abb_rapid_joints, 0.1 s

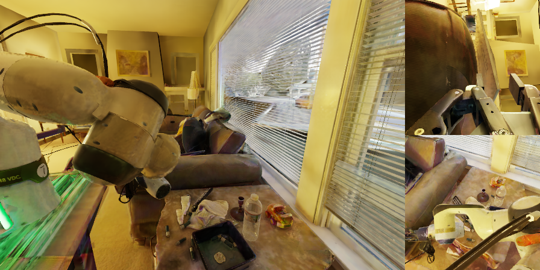R joints -34 97 44 -122 30 149 -65, 211 441 159, -41 91 -5, 3 7 100, 37. Camera 346 -469 579, 26 93 -27, 96 -26 2
MoveAbsJ [-33.5,96.9,44.4,-121.8,29.8,148.6,-64.7], vmax, fine, tool0;
g_MoveTo 37.4;

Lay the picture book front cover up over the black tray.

MoveAbsJ [-32.4,94.9,44.1,-122.1,30.1,147.3,-64.3], vmax, fine, tool0;
g_MoveTo 29.4;
